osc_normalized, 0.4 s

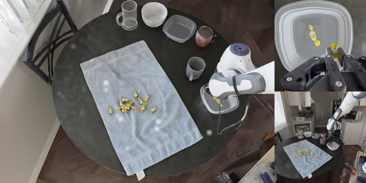R 490 -221 92, -3 0 -100, 44 90 -2, 15. Camera 329 394 1116, 35 -29 -89, -64 -77 0

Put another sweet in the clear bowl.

[-0.018, -0.018, -0.159, 0.002, -0.003, 0.000, 1.00]
